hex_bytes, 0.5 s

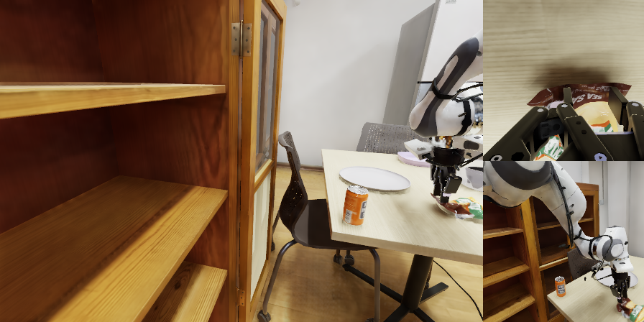R 642 340 682, 11 99 -1, 30 -2 95, 43. Camera 385, 0 31 95, 100 0 0

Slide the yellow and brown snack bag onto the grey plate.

71782781D7828083AD81D
